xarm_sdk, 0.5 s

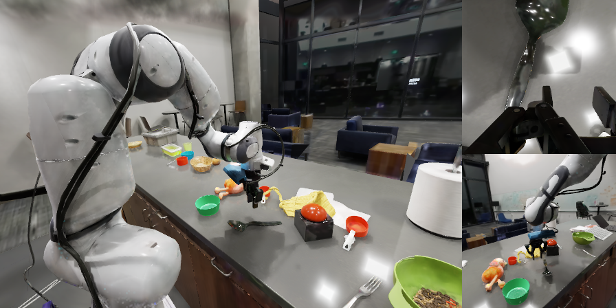R 500 96 82, -1 1 -100, 38 93 1, 45. Camera -14 -341 543, 65 69 -33, 71 -70 -8
arm.set_servo_cartesian([500.5, 95.7, 82.0, 179.7, -0.8, 157.8])
arm.set_gripper_position(431)

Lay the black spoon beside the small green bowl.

arm.set_servo_cartesian([451.5, 82.8, 85.6, 180.0, -0.3, 146.7])
arm.set_gripper_position(434)
